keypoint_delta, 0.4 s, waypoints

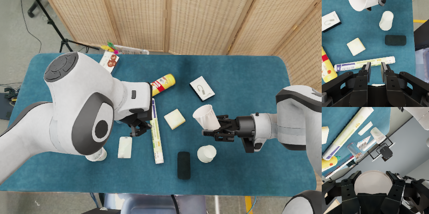R 159 654 182, -98 21 3, -16 -63 -76, 48. L -45 567 179, 38 93 -1, 0 -1 -100, 20. Camera 865, 0 93 37, 100 0 0

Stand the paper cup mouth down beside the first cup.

R539500472516540447498505557 L400546456434517497434516506
